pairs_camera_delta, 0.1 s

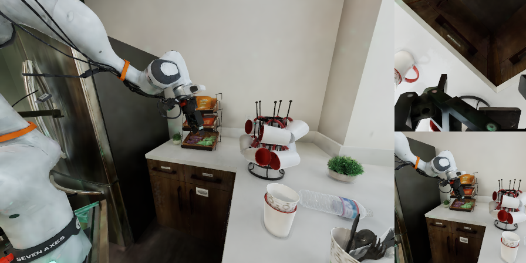R 6 14 572, 31 93 17, -33 -6 94, 88. Camera 446, -5 -96 -26

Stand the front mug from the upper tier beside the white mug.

position x=+58 y=-5 z=+7 rotation rx=+2.2 ry=+10.3 rz=-17.4
